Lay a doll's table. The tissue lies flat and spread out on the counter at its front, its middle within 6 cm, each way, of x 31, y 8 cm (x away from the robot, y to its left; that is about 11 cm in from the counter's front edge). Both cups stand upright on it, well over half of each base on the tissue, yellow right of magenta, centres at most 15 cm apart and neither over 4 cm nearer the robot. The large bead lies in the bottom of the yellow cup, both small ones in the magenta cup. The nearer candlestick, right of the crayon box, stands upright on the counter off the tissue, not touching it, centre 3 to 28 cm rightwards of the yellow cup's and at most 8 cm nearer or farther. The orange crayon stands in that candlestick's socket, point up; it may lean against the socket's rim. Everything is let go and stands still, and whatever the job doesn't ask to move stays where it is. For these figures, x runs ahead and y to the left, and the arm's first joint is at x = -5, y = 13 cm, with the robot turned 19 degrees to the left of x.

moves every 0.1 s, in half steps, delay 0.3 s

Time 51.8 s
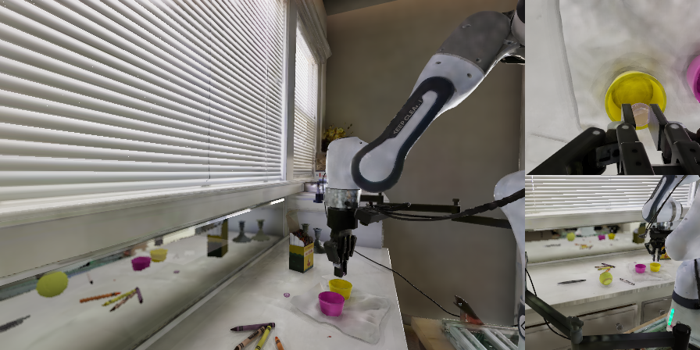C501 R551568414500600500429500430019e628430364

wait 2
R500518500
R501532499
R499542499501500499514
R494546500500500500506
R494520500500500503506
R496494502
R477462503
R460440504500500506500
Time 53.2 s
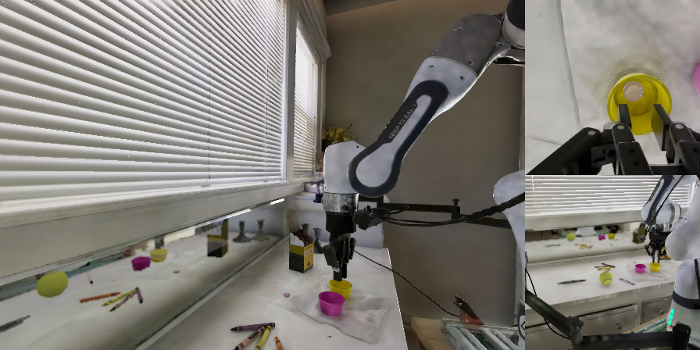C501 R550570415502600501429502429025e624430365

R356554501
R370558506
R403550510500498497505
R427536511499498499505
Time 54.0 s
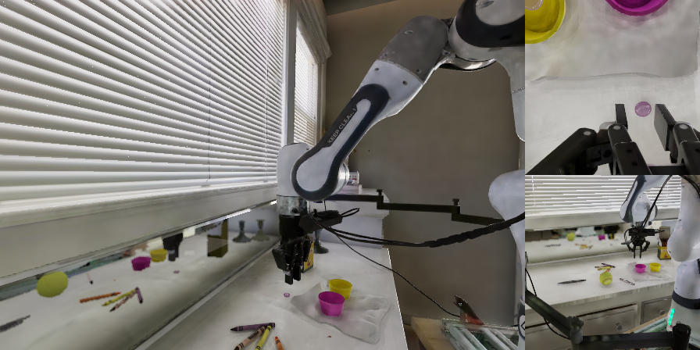C501 R519573414502600502429503430030e599435365

R487504493494498503500
R490504493494498503500
R491504495
R496504499
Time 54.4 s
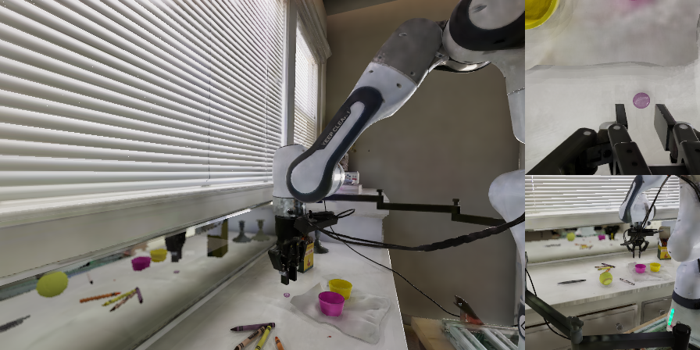C501 R517574415502600502429503430030e596436365

R499504501
hold
hold
hold
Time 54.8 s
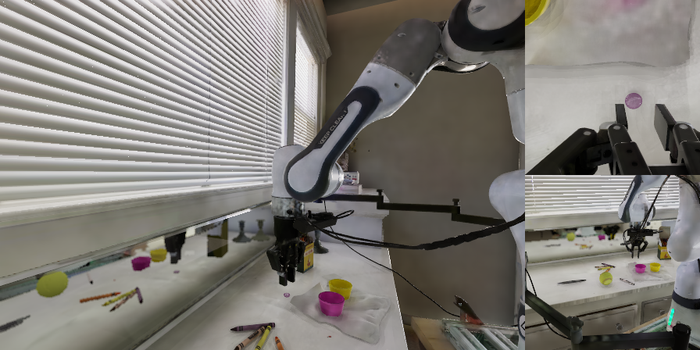C501 R516574414501600500429501429030e595436365

hold
hold
R499510499
R500522500
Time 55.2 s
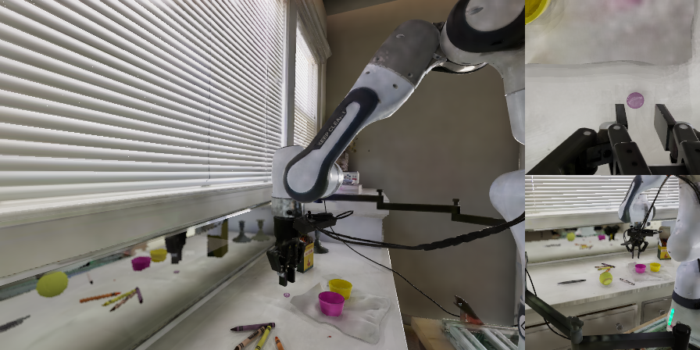C501 R516575414501600500429500429030e595437366

R500536500
R499544501
R496542504
R495538506
R493528507
R493520507
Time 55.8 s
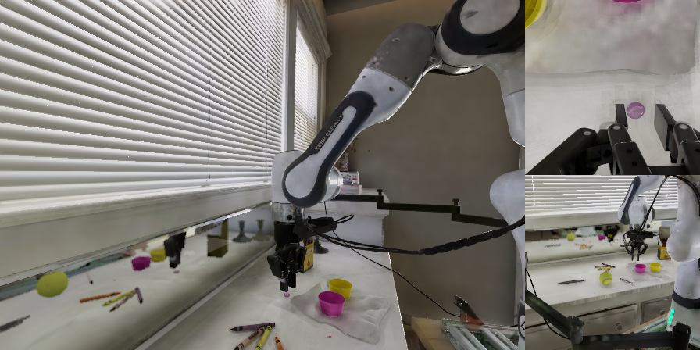C501 R517578413502600498429500430030e593438366

R492514509
R493510507
R493506507
R493504507
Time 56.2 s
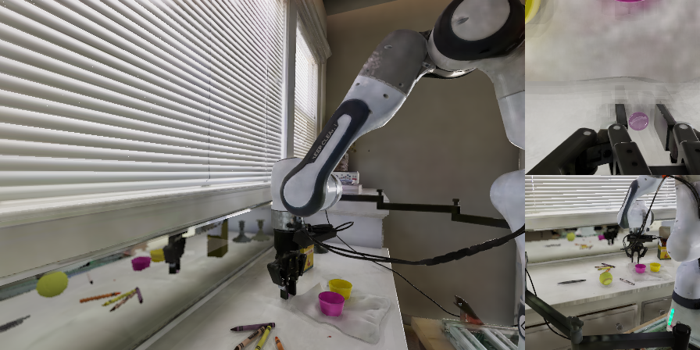C501 R517583413502600498429501429030e590439366

R493504507
R493504507
R496504504
R500504503
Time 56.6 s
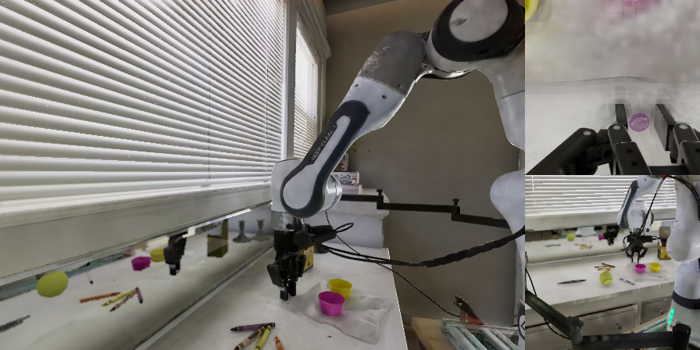C501 R517583413502600499429501429030e589440366

R501502501501502501470
R501502501501502501470
R504502498500500500473
R506502500500500500482
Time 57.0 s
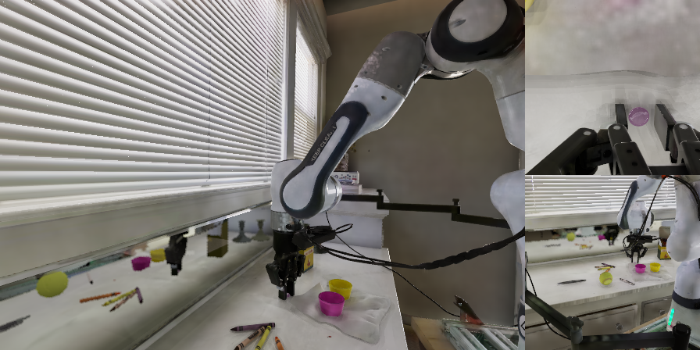C501 R516583414501600500429500429028e589440366

R504490498500502500484
R503478500500502500484
R513458493500512500484
R524436484500522500490
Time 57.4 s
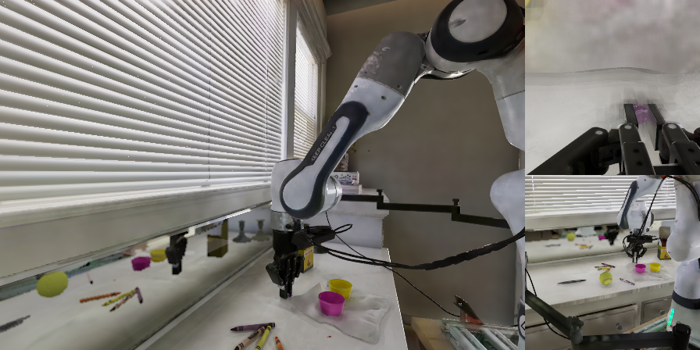C501 R515583414500600500429500430015e589440366

R550428465501542499490
R578428444500558497490
R596438428499568499490
R605446421497574497490
R603452424499572499490
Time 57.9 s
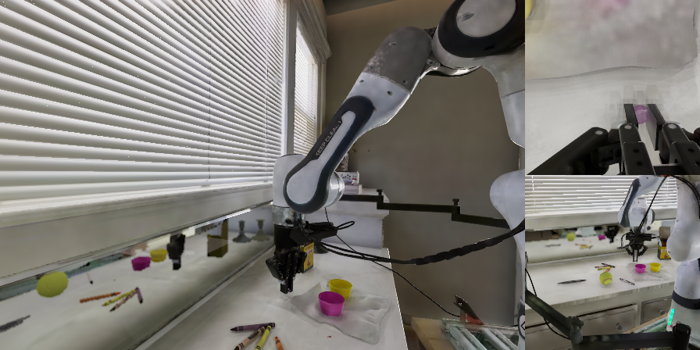C501 R517579414499600501420500439015e593438366

R598458428499570499490
R585462437499560499490
R573466446499550499490
R555470459499536499490
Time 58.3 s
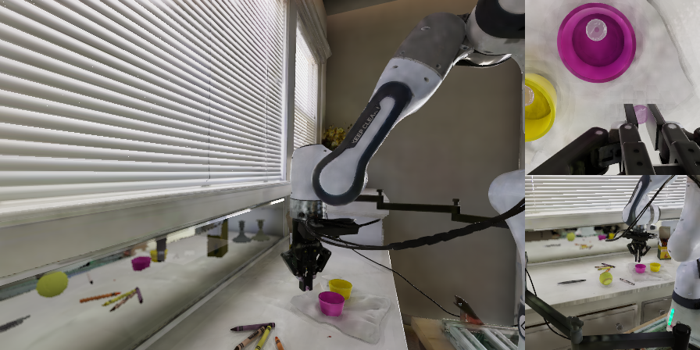C501 R528574405500600501404501471015e608432364

R543474472500526500490
R532478484501516499490
R525482491500510497490
R520484497501506496490
